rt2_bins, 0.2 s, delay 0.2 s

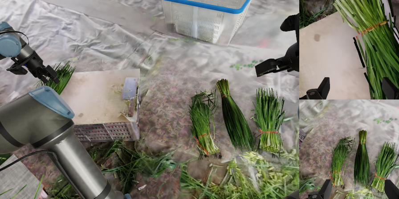R 383 -364 604, 48 -1 -88, -1 -100 1, 88. L 712 510 398, -13 -18 -97, 42 88 -22, 87. Camera 16 8 1046, 60 2 -80, -11 -99 -11

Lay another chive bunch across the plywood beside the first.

0 128 128 128 128 128 128 0 120 88 125 134 128 100 0
